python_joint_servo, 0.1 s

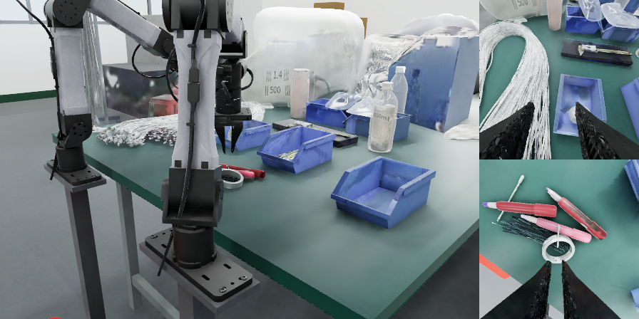R joints 40 104 80 -62 -1 -12, 262 -35 87, 2 5 -100, 79 -62 -1, 17. L joints -5 92 60 -5 -8 -7, 463 243 160, 80 6 -60, 9 -100 2, 57. Camera -289 -683 357, 63 70 -33, 74 -67 0
right.servo_j([0.700, 1.822, 1.392, -1.088, -0.022, -0.215])
right.gripper.move(0.017)
left.servo_j([-0.084, 1.612, 1.046, -0.080, -0.138, -0.122])
left.gripper.move(0.057)

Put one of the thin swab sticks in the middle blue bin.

right.servo_j([0.704, 1.834, 1.299, -0.954, -0.024, -0.203])
right.gripper.move(0.016)
